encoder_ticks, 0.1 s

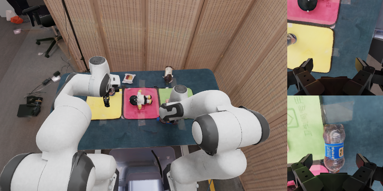R joints 17 -7 -11 -162 -4 155 60, 366 -207 98, 0 0 -100, -99 10 0, 85. L joints -1 -28 -6 -147 -1 119 30, 386 207 289, 0 3 -100, -99 -16 -1, 85. Camera -133 17 1120, 55 -3 -83, -2 -100 2
2241,1965,1920,206,2005,3806,2733,85,2034,1731,1983,375,2034,3402,2391,85

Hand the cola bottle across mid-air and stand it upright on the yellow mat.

2243,1965,1919,208,2006,3804,2731,85,2032,1676,2005,340,2022,3386,2428,85
